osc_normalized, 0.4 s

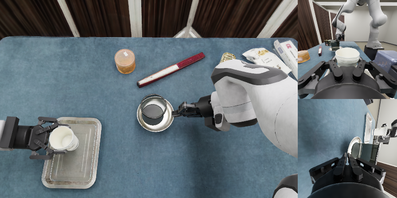R 490 -94 64, -5 76 -65, -3 65 76, 5. L 350 277 127, 6 -99 -14, -100 -6 0, 68. Camera 227 -5 848, 37 3 -93, 8 -100 1

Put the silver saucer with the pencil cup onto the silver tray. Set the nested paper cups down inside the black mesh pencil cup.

[-0.231, 0.442, 0.001, 0.000, 0.000, 0.000, 0.99, -0.076, 0.047, 0.370, 0.000, 0.000, 0.000, -0.60]
